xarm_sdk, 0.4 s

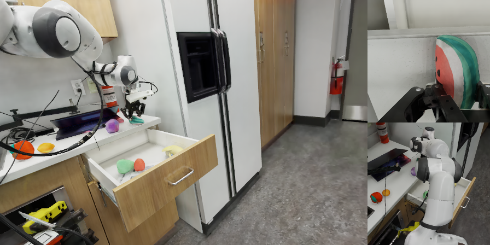R 622 479 215, 1 21 -98, -100 3 0, 39. Camera 185 -437 458, 62 73 -29, 72 -68 -15
arm.set_servo_cartesian([622.3, 479.2, 214.6, -179.8, 11.9, -91.9])
arm.set_gripper_position(375)

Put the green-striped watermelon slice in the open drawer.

arm.set_servo_cartesian([619.5, 458.6, 282.2, -180.3, 9.4, -94.6])
arm.set_gripper_position(4)
